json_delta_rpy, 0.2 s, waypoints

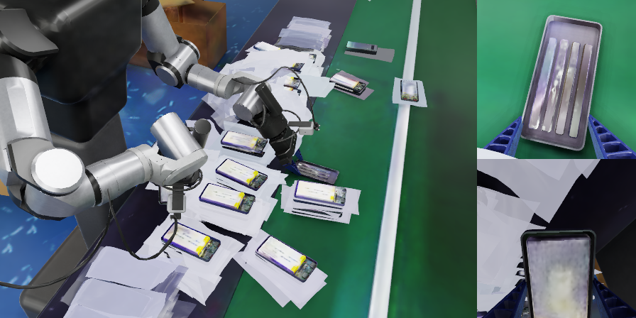R 204 -47 116, -32 32 -89, -87 -48 14, 65. L 490 261 7, 59 8 -80, 13 -99 0, 68. Camera 643 -741 905, -25 71 -66, 94 34 0

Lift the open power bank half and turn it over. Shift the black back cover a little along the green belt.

{"right": {"position": {"x": 4.3, "y": 5.8, "z": 10.0}, "rotation": {"roll": 2.1, "pitch": 2.9, "yaw": -2.4}, "grip": 0.49}, "left": {"position": {"x": 0.1, "y": -1.7, "z": 0.2}, "rotation": {"roll": 0.2, "pitch": -0.1, "yaw": -0.5}, "grip": 0.48}}
